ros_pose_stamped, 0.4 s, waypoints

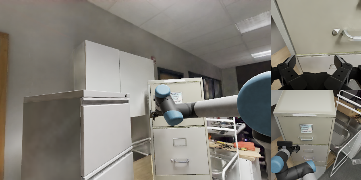R 593 -202 503, 53 -63 -57, -77 -64 0, 84. Camera 59 515 616, 73 -68 10, -68 -74 -5
pose: {position: {x: 0.5933, y: -0.2019, z: 0.5035}, orientation: {x: 0.803, y: -0.376, z: 0.419, w: 0.195}}
gripper: {position: 0.0842}

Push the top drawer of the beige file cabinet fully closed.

pose: {position: {x: 0.5781, y: -0.1876, z: 0.5198}, orientation: {x: 0.804, y: -0.376, z: 0.418, w: 0.195}}
gripper: {position: 0.0849}
